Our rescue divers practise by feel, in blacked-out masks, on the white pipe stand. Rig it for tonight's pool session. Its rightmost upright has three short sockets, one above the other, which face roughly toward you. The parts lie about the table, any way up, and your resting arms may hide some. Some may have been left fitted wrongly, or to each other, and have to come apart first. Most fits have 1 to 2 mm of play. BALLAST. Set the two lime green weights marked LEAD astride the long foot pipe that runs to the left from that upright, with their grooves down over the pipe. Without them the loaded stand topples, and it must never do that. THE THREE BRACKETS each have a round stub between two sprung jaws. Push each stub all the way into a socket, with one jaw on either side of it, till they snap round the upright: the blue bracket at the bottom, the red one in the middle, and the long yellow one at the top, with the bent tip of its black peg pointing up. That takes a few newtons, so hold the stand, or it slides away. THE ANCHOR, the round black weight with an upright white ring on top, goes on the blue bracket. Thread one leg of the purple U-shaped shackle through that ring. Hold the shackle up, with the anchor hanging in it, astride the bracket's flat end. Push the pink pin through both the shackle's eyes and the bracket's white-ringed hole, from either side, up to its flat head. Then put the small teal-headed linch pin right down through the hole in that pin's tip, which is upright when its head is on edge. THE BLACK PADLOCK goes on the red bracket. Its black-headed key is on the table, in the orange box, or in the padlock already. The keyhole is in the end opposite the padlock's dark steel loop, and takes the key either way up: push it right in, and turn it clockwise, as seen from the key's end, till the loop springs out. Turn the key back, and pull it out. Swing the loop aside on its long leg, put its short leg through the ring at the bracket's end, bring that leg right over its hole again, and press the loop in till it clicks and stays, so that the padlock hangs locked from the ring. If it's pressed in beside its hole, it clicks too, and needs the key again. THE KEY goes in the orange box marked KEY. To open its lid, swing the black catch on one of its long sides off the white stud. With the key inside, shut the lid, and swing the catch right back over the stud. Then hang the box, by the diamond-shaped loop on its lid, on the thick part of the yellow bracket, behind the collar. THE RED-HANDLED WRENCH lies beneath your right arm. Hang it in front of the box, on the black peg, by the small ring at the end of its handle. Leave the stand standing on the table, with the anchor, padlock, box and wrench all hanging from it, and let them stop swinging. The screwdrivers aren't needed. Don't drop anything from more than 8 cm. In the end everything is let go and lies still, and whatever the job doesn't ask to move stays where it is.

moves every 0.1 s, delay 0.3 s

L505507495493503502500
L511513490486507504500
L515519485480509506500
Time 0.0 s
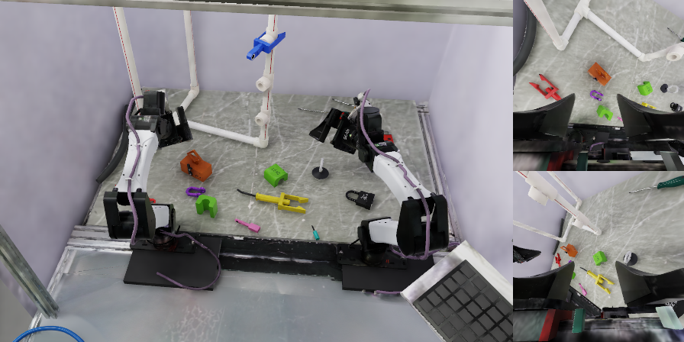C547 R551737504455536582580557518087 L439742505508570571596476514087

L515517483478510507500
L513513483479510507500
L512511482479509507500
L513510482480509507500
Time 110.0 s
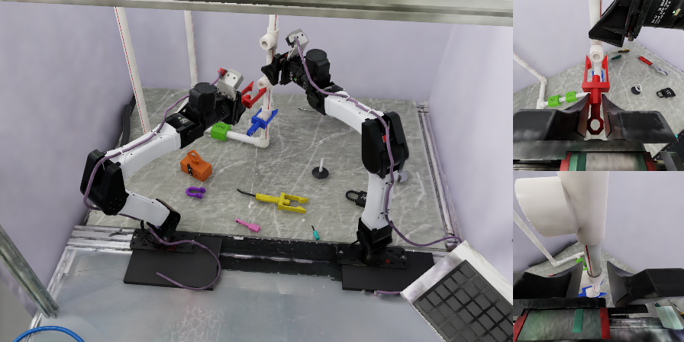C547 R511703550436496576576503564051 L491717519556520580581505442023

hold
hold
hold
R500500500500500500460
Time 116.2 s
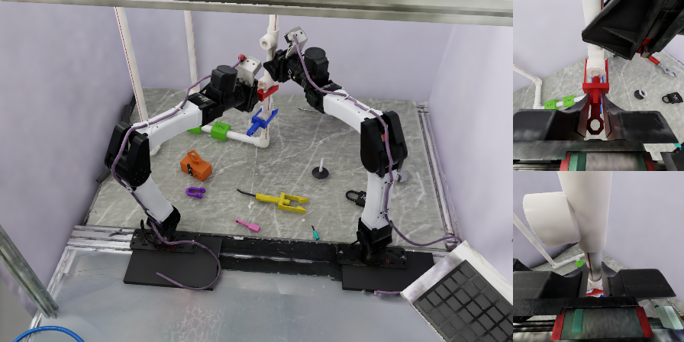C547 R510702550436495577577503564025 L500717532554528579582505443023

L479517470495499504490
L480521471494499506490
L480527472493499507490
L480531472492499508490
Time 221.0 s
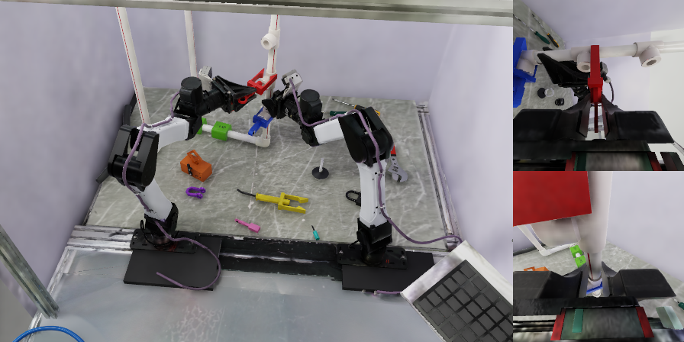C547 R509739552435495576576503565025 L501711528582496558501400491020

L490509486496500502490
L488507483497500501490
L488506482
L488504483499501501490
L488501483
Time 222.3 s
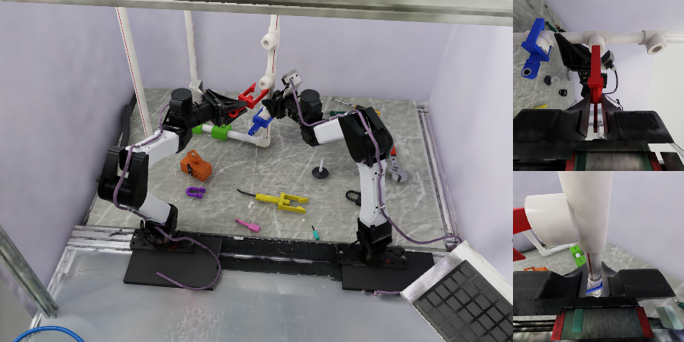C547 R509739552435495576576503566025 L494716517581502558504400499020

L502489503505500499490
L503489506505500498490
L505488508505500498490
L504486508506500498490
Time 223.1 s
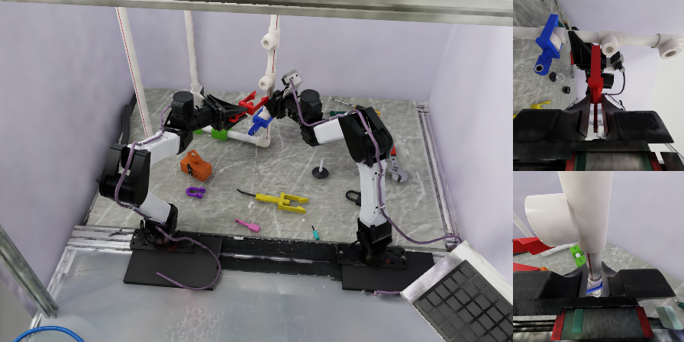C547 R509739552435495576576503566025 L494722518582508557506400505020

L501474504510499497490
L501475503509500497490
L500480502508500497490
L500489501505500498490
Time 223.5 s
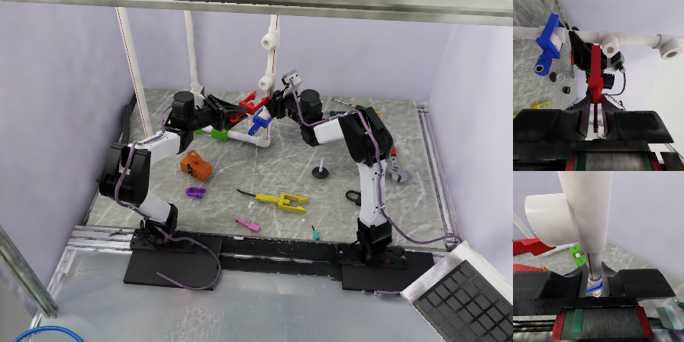C547 R509739552435495576576503566025 L494721518582507558505400504020

L500496500
hold
L500502500
L500503500
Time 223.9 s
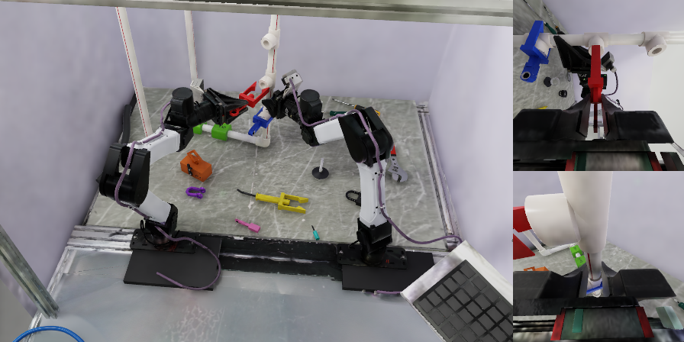C547 R509739552435495576576503566025 L494715519581500558503400496020

L500503500
L500503500
L500503500
L500503500
L500503500
L500503500
L500503500
L500503500
L500503500
L500502500
L500502500
L500502500
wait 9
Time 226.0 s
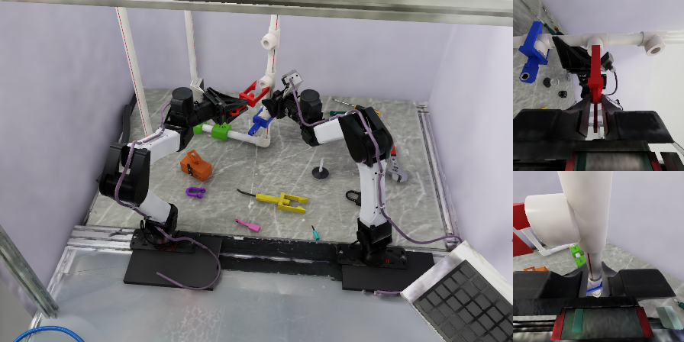C547 R509739552435495576575503566025 L495716519581500558503400496020

hold
L501500501
L502500502499499500490
L503499504
L504498505
L503496504
L502494504
L500491502
L500490502
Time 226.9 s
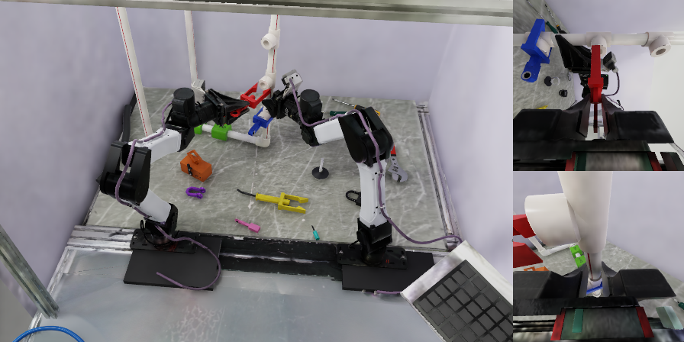C547 R509739552435495576575503566025 L496718520582503558504400499020

L500490502
L500490502
L500490502
L500491501
L500495500
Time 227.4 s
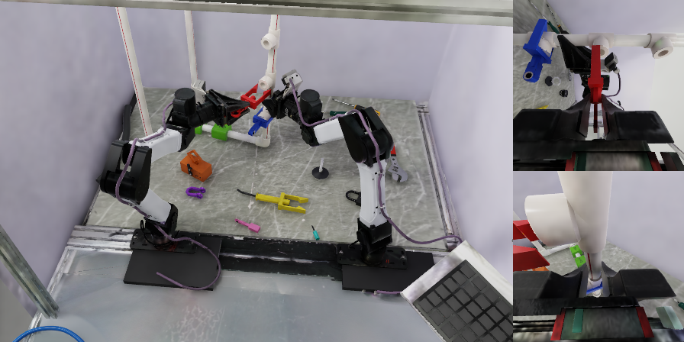C547 R509739552435495576575503566025 L496718520581503558504400499020

L500498500
hold
hold
L501499501
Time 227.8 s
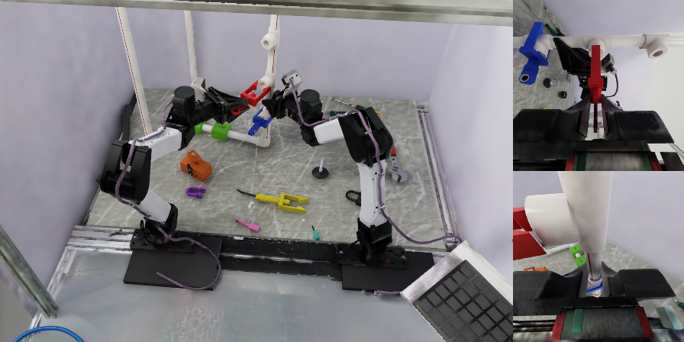C547 R509739552435495576575503566025 L496716520581501558503400498020

L501499502
L502499503
L503499504
L502501504
L502501503
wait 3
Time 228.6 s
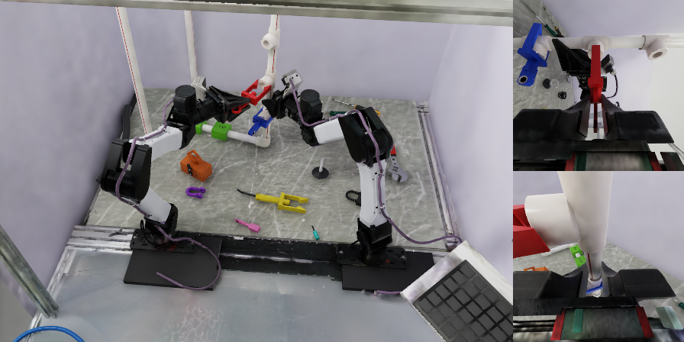C547 R509739552435495576575503566025 L496716521581501559503400498020

L501500502
L502500503
L502499503
L502497503
L502497501
L501497501
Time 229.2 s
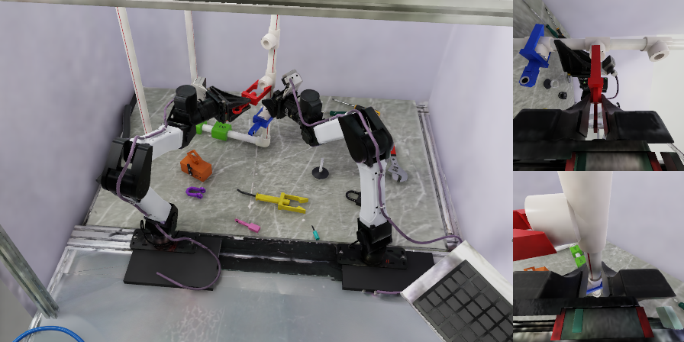C547 R509739552435495576575503566025 L496716522581502559503400499020

L501497501
L501497501
L501497501
L500497500
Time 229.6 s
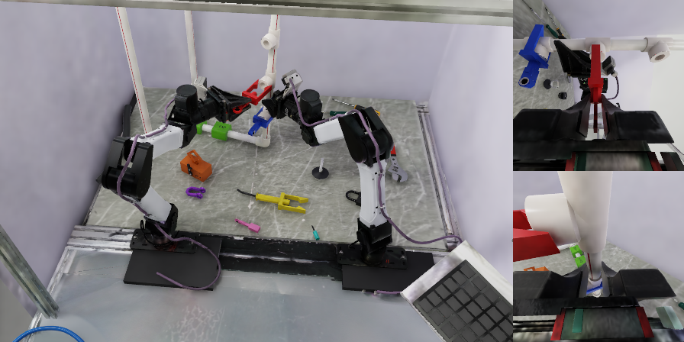C547 R509739552435495576575503566025 L497716522581502559503400499020

L500498500
L500498500
L500498500
L500498500
L500498500
L500498500
L500498500
L500498501
L501498502
L502499502
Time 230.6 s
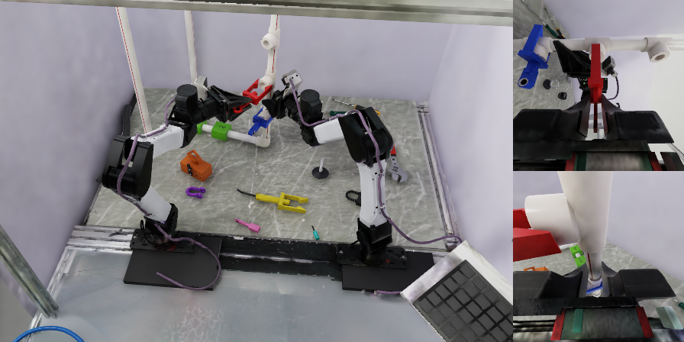C547 R509739552435495576575503566025 L497716523581502559503400498020

L502499503
L501499502
L501499502
hold
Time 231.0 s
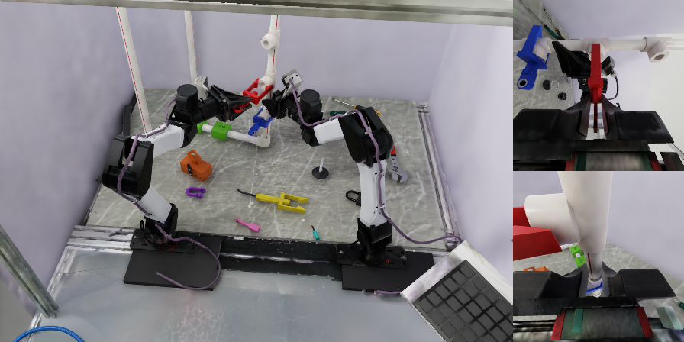C547 R509739552435495576575503566025 L497716523581501558503400497020

hold
hold
hold
L500501501
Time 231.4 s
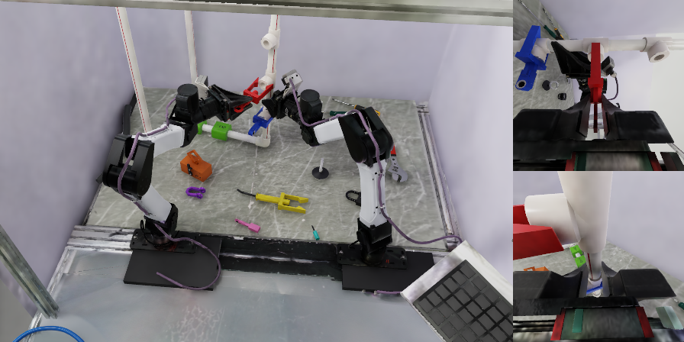C547 R509739552435495576575503566025 L498716523581501558503400497020

L501501502
L502501503
L502501503
L501502503
L500502502
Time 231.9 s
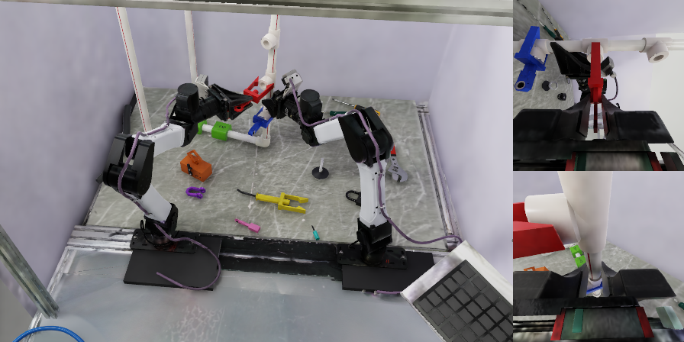C547 R509739552435495576575503566025 L498715524581500558503400497020

L500503501
L500503501
L500503501
L500503501
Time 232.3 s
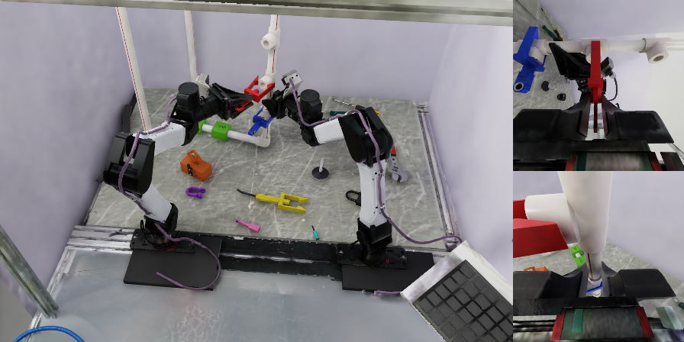C547 R509739552435495576576503566025 L498715524582500558503400497020

L500503501
L500503501
L500503501
L499502501
L499502501
L499502501
L499502501
L500502502499499501490
L501502503
L501502504
L502502504
L501502503
L501502503
L500502502
hold
L500501498
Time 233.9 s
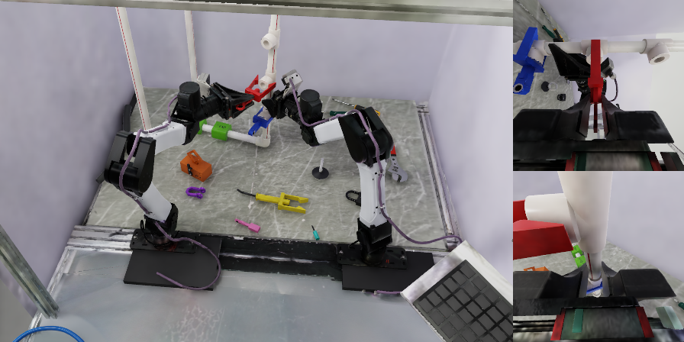C547 R509739552435495576576503566025 L499715525581501559503400497020

L500501498
L500501498
L500501498
L500501498
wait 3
L500501498
L501501500
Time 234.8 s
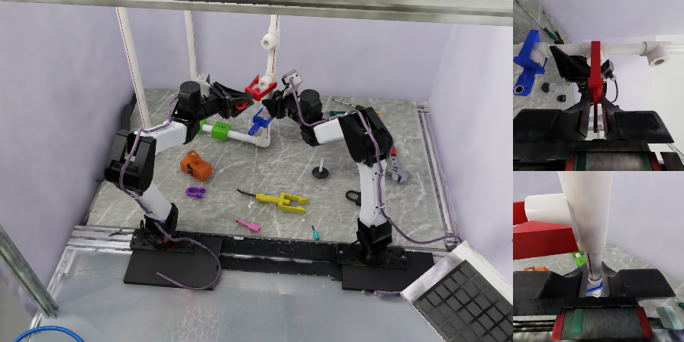C547 R509739552435495576576503566025 L499715526581501559503400497020

L502502501
L502501502
L503501504
L503501504
L502502504
L502502504
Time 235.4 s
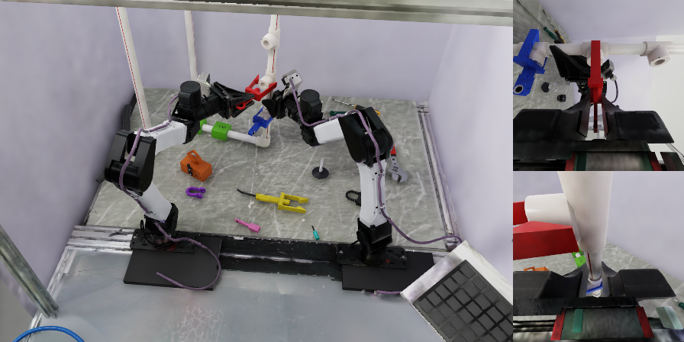C547 R509739552435495576576503566025 L499715526581502559503400498020

L502502504
L502502504
L502502504
L502501503
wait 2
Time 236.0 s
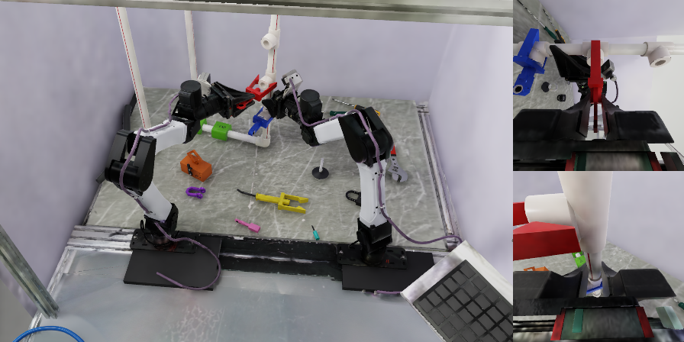C547 R509739552435495576576503566025 L499716526581502559504400499020

hold
hold
L501499501
L502499502
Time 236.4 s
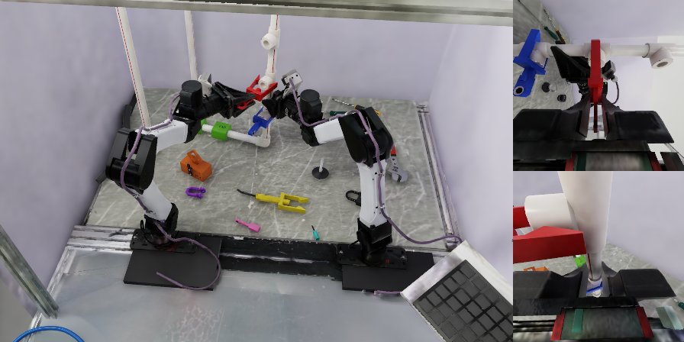C547 R509739552435495576576503566025 L500716526581502559504400499020

L502499503
L503498504
L502498503
L501497502
L500497501
L500497500
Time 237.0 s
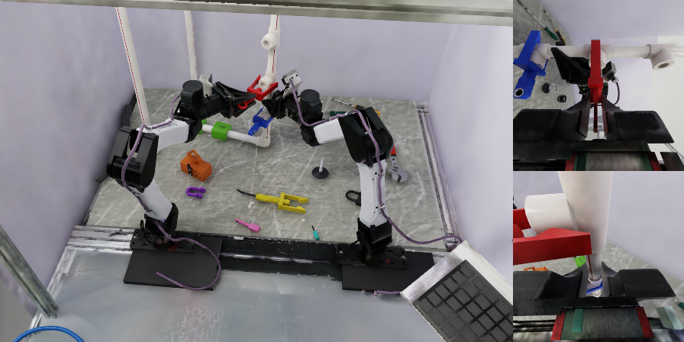C547 R509739552435495576576503566025 L501717527581502559504400499020

L500497500
L500497500
L500497500
L500497500
L500497500
L500497500
L500497500
L500497500
L500497500
L501497501
L501497503
L502497504
L502498504
L502500502
hold
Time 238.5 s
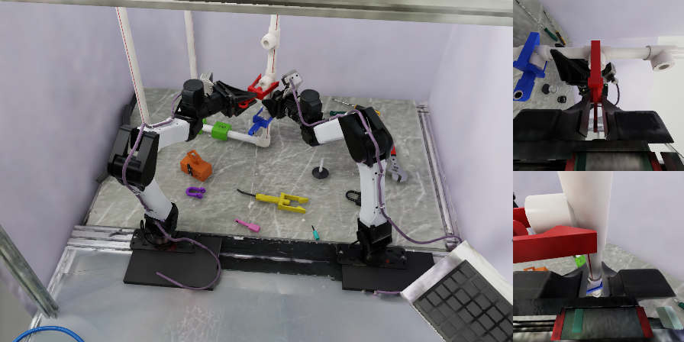C547 R509739552435495576576503566025 L501716529581502559504400498020

hold
hold
hold
L501501502
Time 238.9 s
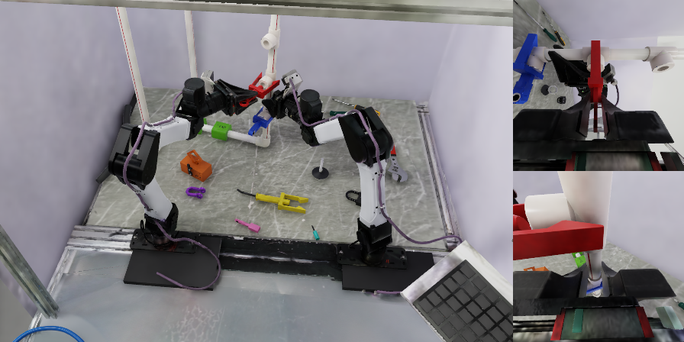C547 R509739552435495576576503566025 L502716529581502559504400498020

L501501503
L502501504
L502501504
L502501503
L501501502
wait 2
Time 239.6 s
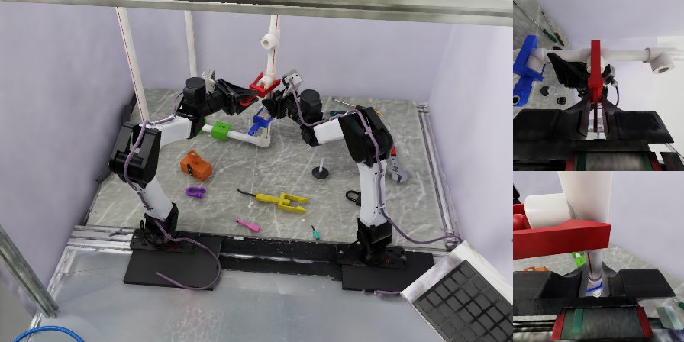C547 R509739552435495576576503566025 L502716530581501558503400498020

L500501498
L499501498
L499501498
L499501498
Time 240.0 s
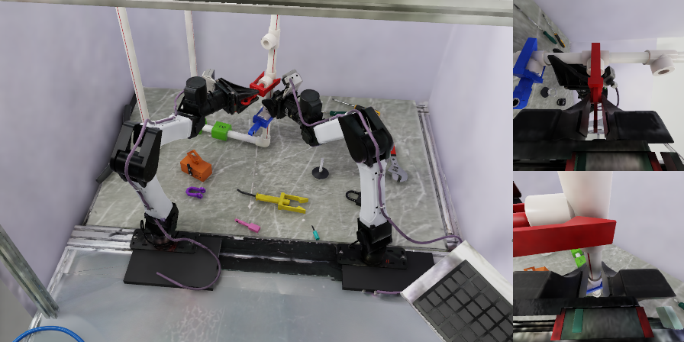C547 R509739552435495576575503566025 L502716531581501559503400498020

L500501498
L500501498
L500501498
L500501498
L500501498
L501501499
L501501501
L502501502
L503501503
L503501503
L502501503
L502501503
L502501503
L502501503
L501501503
L501501502
L500500502
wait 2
